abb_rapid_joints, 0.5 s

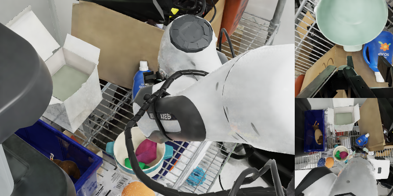R joints 26 48 -40 -108 33 166 16, 686 -208 149, 30 -35 -89, 72 69 -3, 43. Camera 352 328 872, 38 -50 -78, -80 -60 0
MoveAbsJ [26.1,48.4,-40.2,-108.4,33.0,165.6,16.1], vmax, fine, tool0;
g_MoveTo 42.5;

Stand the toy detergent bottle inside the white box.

MoveAbsJ [26.0,78.5,-58.3,-64.1,26.2,132.0,54.0], vmax, fine, tool0;
